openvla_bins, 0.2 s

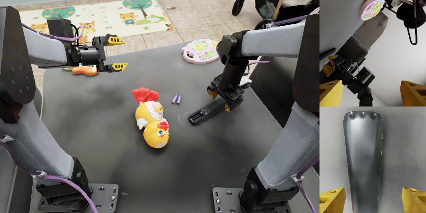R 225 -17 639, 4 59 81, 57 65 -50, 57. L -126 -177 590, 86 -20 46, -11 -97 -21, 59. Camera 551, 2 -58 -81

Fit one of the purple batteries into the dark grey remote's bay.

106 121 129 129 118 117 136 128 128 128 128 128 128 164
